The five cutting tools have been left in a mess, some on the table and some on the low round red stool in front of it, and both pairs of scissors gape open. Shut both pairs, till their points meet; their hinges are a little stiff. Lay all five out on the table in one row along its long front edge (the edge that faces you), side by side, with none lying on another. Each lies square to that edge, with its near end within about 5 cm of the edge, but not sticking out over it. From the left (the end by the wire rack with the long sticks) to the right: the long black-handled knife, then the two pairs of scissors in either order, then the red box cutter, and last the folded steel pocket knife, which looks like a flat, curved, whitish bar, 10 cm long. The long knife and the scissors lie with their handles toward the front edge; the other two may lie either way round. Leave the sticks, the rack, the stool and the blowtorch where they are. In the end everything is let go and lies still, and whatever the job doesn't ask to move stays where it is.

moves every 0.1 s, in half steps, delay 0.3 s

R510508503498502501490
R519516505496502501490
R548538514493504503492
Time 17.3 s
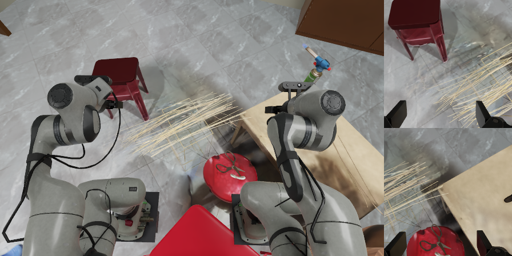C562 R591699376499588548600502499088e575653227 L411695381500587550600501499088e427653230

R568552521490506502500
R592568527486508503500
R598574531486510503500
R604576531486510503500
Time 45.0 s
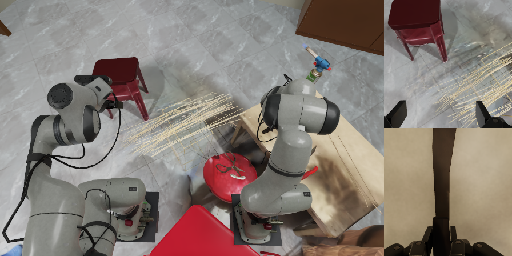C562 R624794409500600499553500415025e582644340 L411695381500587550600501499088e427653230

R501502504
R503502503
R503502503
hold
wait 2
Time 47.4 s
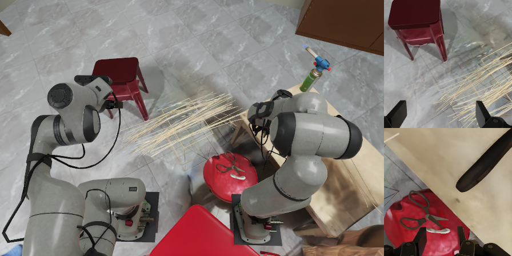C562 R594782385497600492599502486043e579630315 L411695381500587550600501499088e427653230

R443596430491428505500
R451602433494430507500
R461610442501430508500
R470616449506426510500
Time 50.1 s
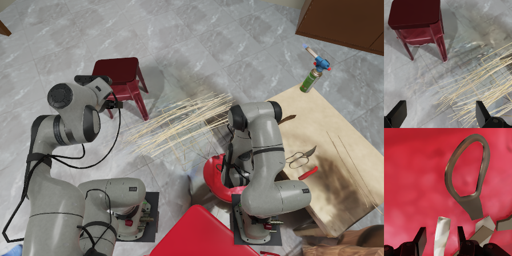C562 R569855350501600499520501598043e564692368 L411695381500587550600501499088e427653230

R499508498
R500506500501498502460
R500502500501498502460
R500502500501500502460
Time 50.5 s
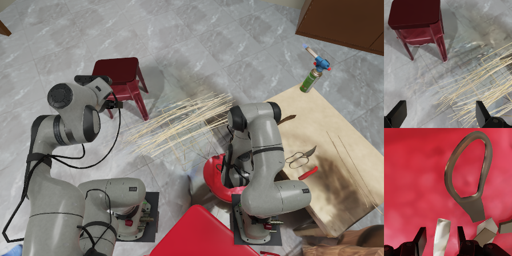C562 R569857350501600499520501598043e564694368 L411695381500587550600501499088e427653230

R500502500502500499470
R497494499502500499477
R500488500502500499477
R500466500501500502477
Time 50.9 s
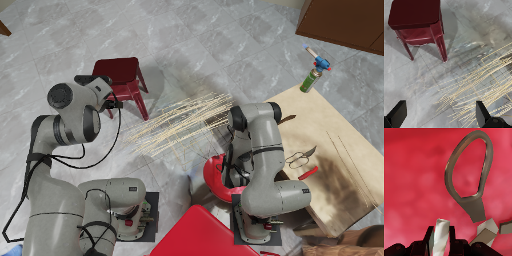C562 R569857350500600499519501598023e564694368 L411695381500587550600501499088e427653230

R502448499
R501440497
R501442497
R499462498
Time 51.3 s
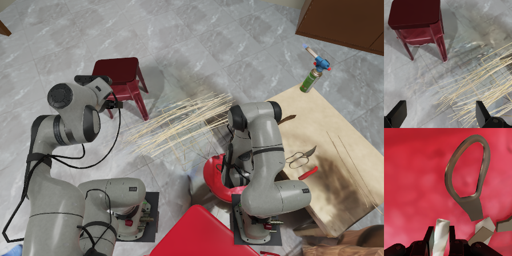C562 R569853350500600500519500598022e564691367 L411695381500587550600501499088e427653230

R501474497
R501492497
hold
hold
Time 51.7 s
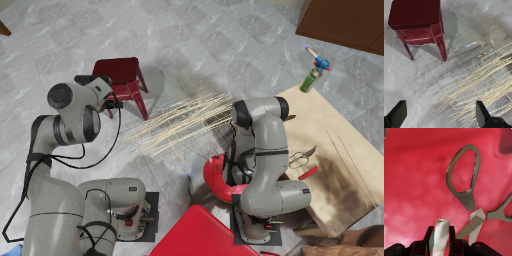C562 R569843350500600500519501598022e565680365 L411695381500587550600501499088e427653230

hold
R503486507500506500490
R505474513500512500490
R509440529499524503490
R513418540500536504490
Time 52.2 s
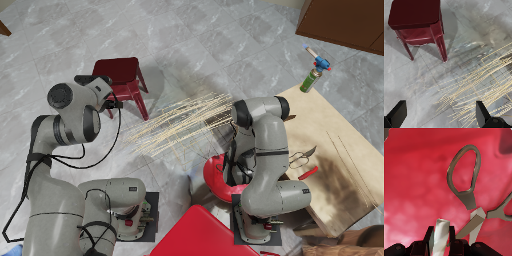C562 R569843350500600500520500598022e566677364 L411695381500587550600501499088e427653230

R518392553498546507490
R519384555497550510490
R524380553497554508490
R533380547497556508490
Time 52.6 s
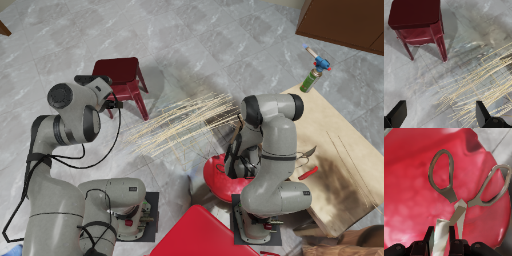C562 R571830357498600500540500592022e572662355 L411695381500587550600501499088e427653230

R551386527493560505490
R570390514491562504490
R589406487489560500490
R593420473489558498490
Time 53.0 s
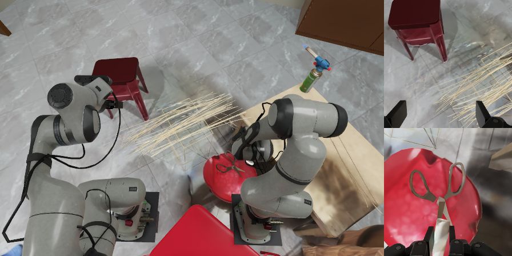C562 R578806368494600501574504567022e583638330 L411695381500587550600501499088e427653230

R602440454492556495490
R613454448493558492490
R618468440495558491490
R618474440497556493490
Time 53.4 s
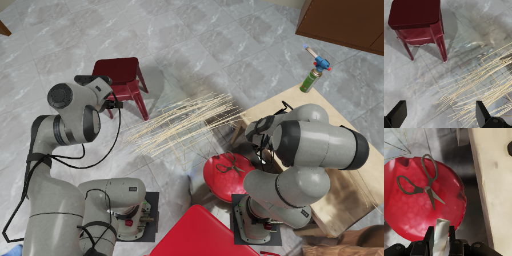C562 R597787365494600496596507527022e579627306 L411695381500587550600501499088e427653230

R618484438501556491490
R618490433503556490490
R615498432505556492490
R616500434506556493490
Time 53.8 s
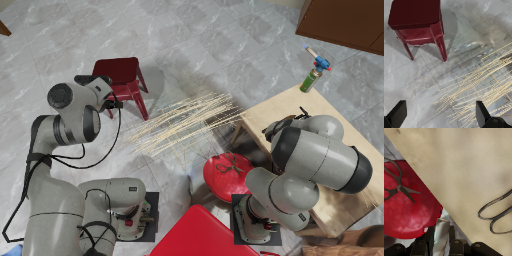C562 R621780353497600496599502484022e576626297 L411695381500587550600501499088e427653230

R617502436506556493490
R618502438506556493490
R617504436509554495490
R615510437509554495490
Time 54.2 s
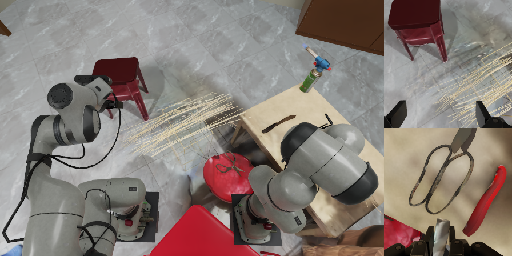C562 R644779338502600500583498444022e582626295 L411695381500587550600501499088e427653230

R577536462506536498490
R539560483504516499490
R510560503
R507544502
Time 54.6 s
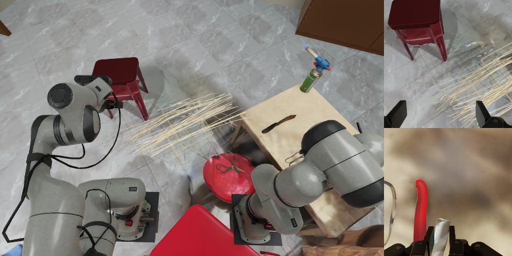C562 R667781325507600504555499416022e594628296 L411695381500587550600501499088e427653230

R503526501
R503520501
R503516501
R503510501
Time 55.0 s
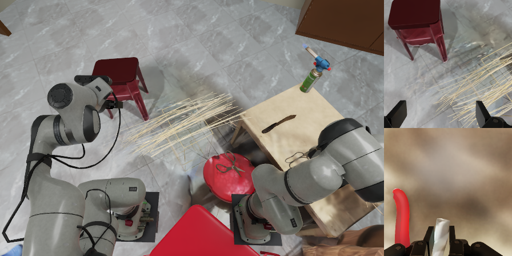C562 R670791324507600504551500414022e606632300 L411695381500587550600501499088e427653230

R503504501
hold
hold
hold
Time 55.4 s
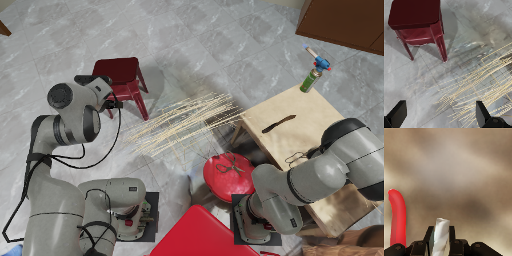C562 R670794324507600504551500414022e609633300 L411695381500587550600501499088e427653230

R503500501500500500518
R501500502500500500518
R500488500500500500518
R497476499500500500510
R495440498
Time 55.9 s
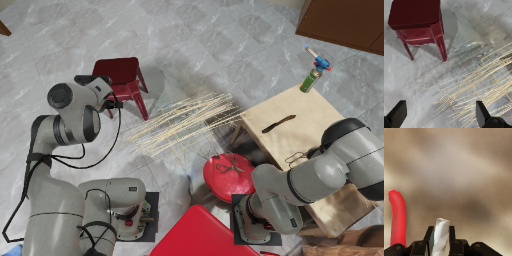C562 R670794324508600505551500414026e609633300 L411695381500587550600501499088e427653230

R491416499
R447428524498508505540
R406458551495514510540
R381492569494514511540
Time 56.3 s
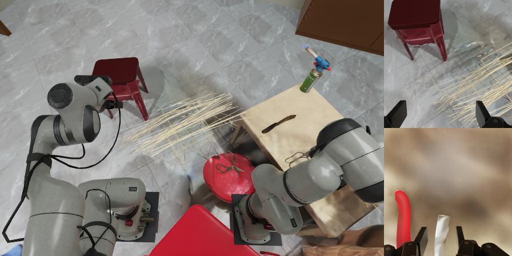C562 R670786324508600505551500414040e602630298 L411695381500587550600501499088e427653230

R386498567495514508535
R386504561495516510525
R381508563497518510515
R382510560497520508505
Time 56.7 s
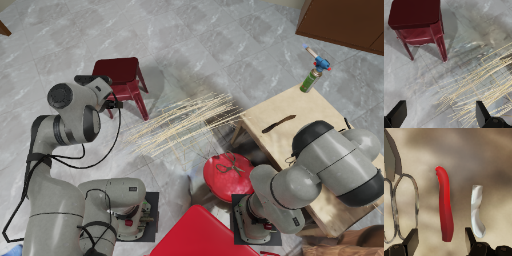C562 R652779335502600501543501410067e586626295 L411695381500587550600501499088e427653230

R383514558498522505500
R381522552498524505500
R378526551500526504500
R379534546500528504500
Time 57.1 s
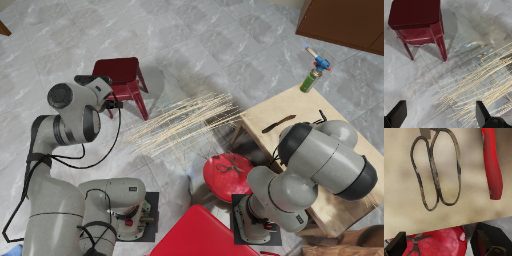C562 R628781348495600499531500405088e579626297 L411695381500587550600501499088e427653230

R380538546500530504500
R385550540500532504500
R388558537499534503500
R395574534500538500500
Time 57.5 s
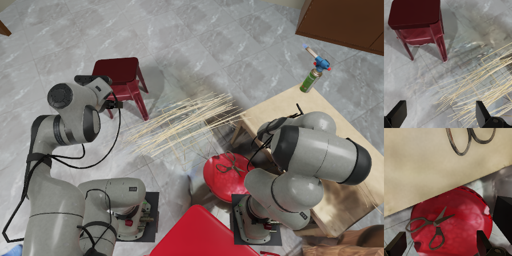C562 R602786358491600499512500401088e578627302 L411695381500587550600501499088e427653230

R403586533499540496500
R422604526498544494500
R436614522495544493500
R453622516496544491500
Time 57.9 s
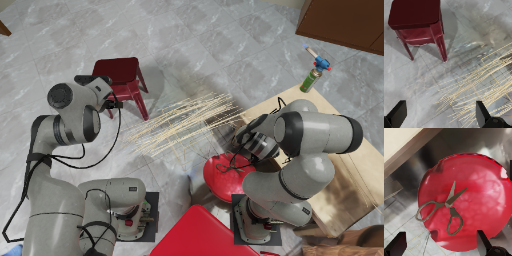C562 R579799365489599501485499401088e583633321 L411695381500587550600501499088e427653230

R461626515498544488500
R466618513498538490500
R472610511499530492500
R485592512500518496500
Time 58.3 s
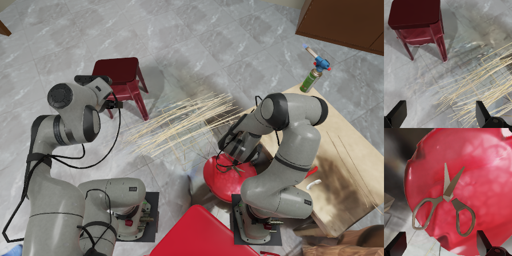C562 R566823368495600500454498411088e583655351 L411695381500587550600501499088e427653230

R492582507501510497500
R498558505
R500540506
R502514506e488510502
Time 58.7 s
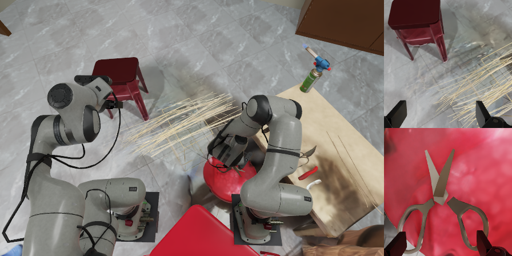C562 R561843370500600499439499421088e579678365 L411695381500587550600501499088e427653230

R501504504e487498501
hold
R498496501
hold
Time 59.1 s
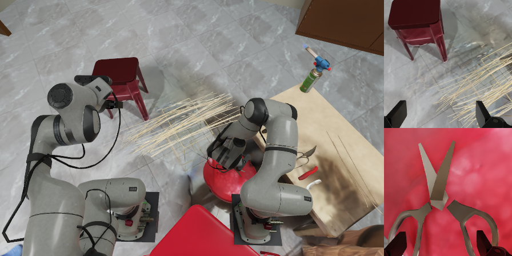C562 R561852370500600500437500422088e579688368 L411695381500587550600501499088e427653230

hold
hold
hold
hold
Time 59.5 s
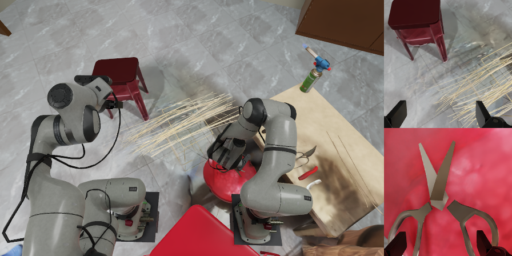C562 R561852370500600500437500422088e578688368 L411695381500587550600501499088e427653230

hold
R498508501
R497518503
R497528503
R499532503
R499526503
R499518503e484514502
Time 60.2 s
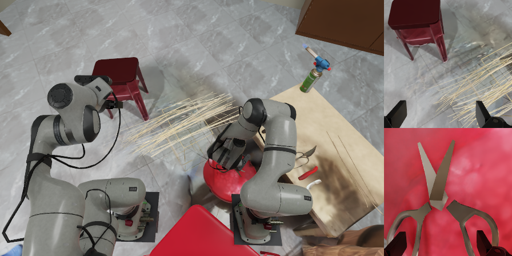C562 R560854370500600500437499422088e578689368 L411695381500587550600501499088e427653230

R499512503e481508501
R499510498
R498508501
R501508502
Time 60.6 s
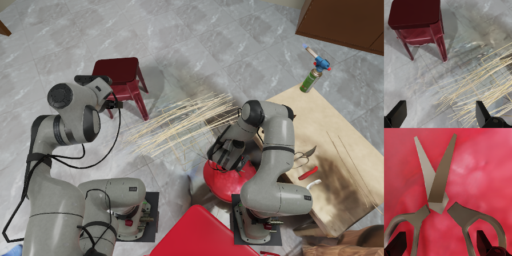C562 R560858371500600500437500422088e577693369 L411695381500587550600501499088e427653230

R501500502500500500460
R500492500500500500460
R500488500500500500460
R500492500500500500460
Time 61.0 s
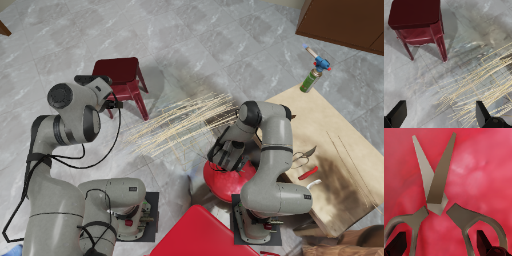C562 R560859370500600500437500422086e575694369 L411695381500587550600501499088e427653230

R498498501500500500460e487494499
R500502500500500500460e487498499
R499500498500500500460
R499500498500500500465
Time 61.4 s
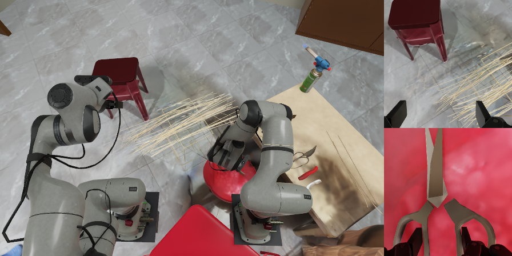C562 R560857371500600500437500422048e575692369 L411695381500587550600501499088e427653230

R500494500500500500465
R500486500500500500465
R498464501
R497450499
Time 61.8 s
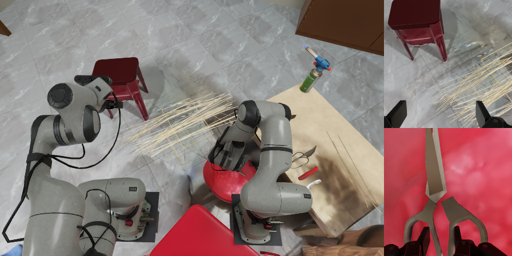C562 R560857370500600500437500423035e574691368 L411695381500587550600501499088e427653230

R499442498
R499444498
R501462497
R499474498
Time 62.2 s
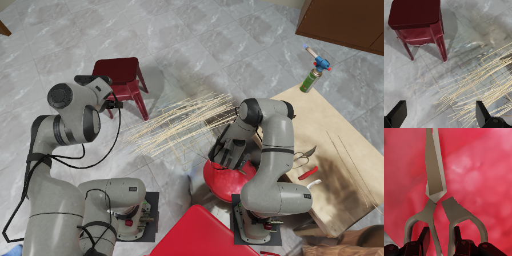C562 R560850371500600500437500423035e573684367 L411695381500587550600501499088e427653230

R499492498
hold
hold
hold
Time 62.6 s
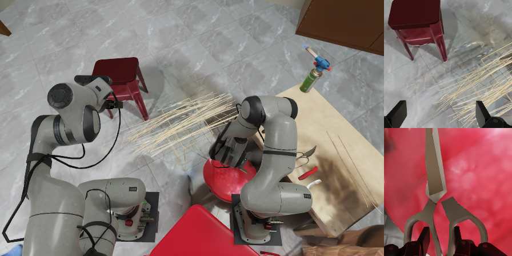C562 R560843371500600500437499423035e573676364 L411695381500587550600501499088e427653230

hold
R504488499
R507476497
R519442495501500504490
R527416492500500506490
R537388490499500509490
